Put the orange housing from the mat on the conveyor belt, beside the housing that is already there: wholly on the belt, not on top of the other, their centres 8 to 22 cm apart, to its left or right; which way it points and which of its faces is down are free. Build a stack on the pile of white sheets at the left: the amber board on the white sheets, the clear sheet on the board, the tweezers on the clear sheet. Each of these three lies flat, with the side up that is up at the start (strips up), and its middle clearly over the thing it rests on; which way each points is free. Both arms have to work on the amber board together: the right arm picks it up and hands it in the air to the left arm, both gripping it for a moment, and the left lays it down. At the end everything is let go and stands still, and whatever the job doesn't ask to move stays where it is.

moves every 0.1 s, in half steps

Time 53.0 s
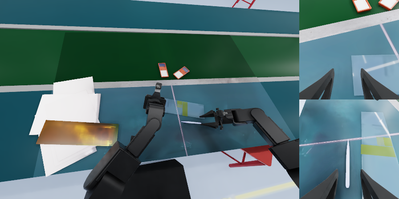C564 R585652294419559503504500600040e654594233 L523648323510574567599500485045e468622233

L526512502490496499500e523490522
L504512503494498501500e507496507
L490514501
L490510502
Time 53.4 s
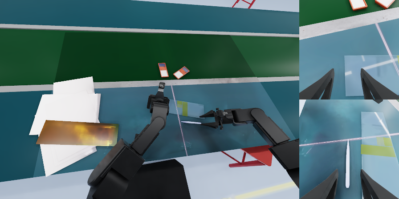C564 R585652294419559503504500600040e654594233 L526649323510576565599499486045e471621236

L490508502
L490508502
L490508502
L492506501
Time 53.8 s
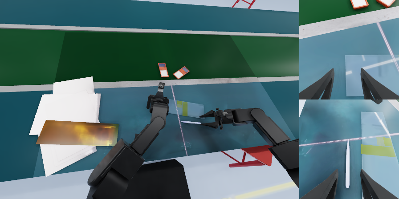C564 R585652294419559503504500600040e654594233 L525650323509576564599499486045e471621236

L494502501
L496502501
L496502501
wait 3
L498514498
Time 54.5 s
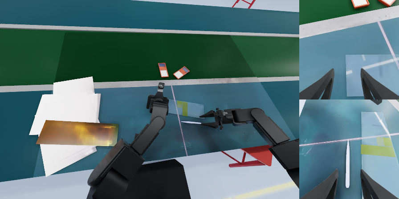C564 R585652294419559503504500600040e654594233 L525650323509576564599500486045e471621236

L499528494
L500550488
L503564482
L505566481
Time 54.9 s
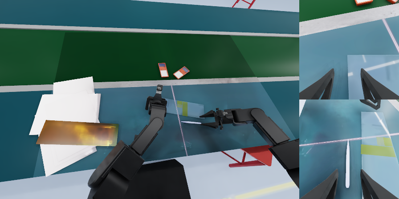C564 R585652294419559503504500600040e654594233 L524657324508575566599500487045e471622234

L507552483
L511532492
L513526492
L512522490
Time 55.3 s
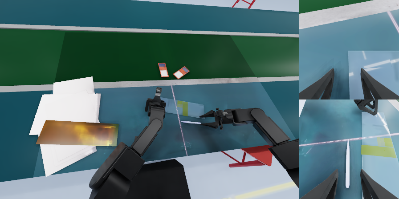C564 R585652294419559503504500600040e654594233 L524661324508575566599501487045e472623233

L508522487
L508520487496500499460
L508520487496500499460
L502522486496498501469
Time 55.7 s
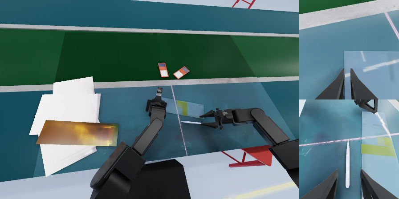C564 R585652294419559503504500600040e654594233 L525660324509574566599500486009e472623233

L500522486494498501490
L502522486494500501492e498500498
L500520488496500501492e496500499
L500518488496500501492
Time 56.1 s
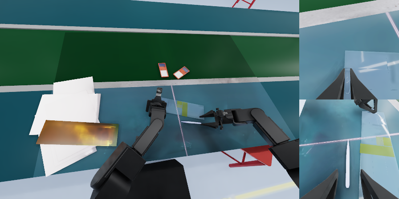C564 R585652294419559503504500600040e654594233 L525661324508574566599499488008e473623233

L502508488
L502498488
L501486490
L501472494
